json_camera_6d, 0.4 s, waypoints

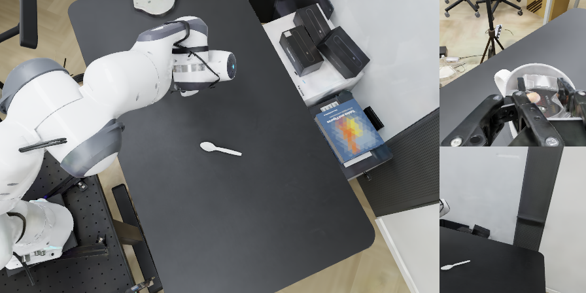R -248 -264 1097, -82 -13 55, 33 -90 29, 40. Camera 1103, 1 -31 -95
{"arm": {"position": [-0.248, -0.264, 1.097], "rotation": [-0.459, -0.425, -0.781, 0.333, -0.897, 0.292], "gripper": 0.040}}

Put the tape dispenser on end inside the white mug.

{"arm": {"position": [-0.249, -0.263, 1.095], "rotation": [-0.459, -0.425, -0.781, 0.333, -0.897, 0.292], "gripper": 0.051}}
